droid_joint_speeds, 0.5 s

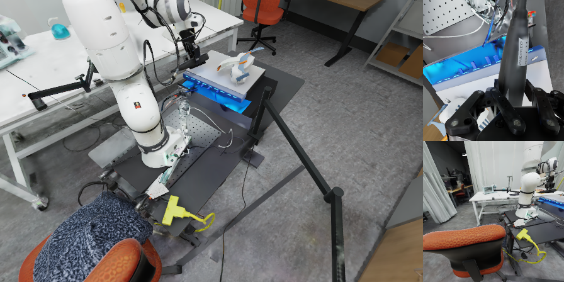R joints 154 -4 49 -137 -14 134 52, 466 160 228, 9 -19 -98, 33 93 -15, 48. Camera -241 -487 810, 48 36 -80, 61 -79 1

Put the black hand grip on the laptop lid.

[0.04, 0.82, 0.02, 0.75, -0.66, -0.28, -0.15, 0.92]
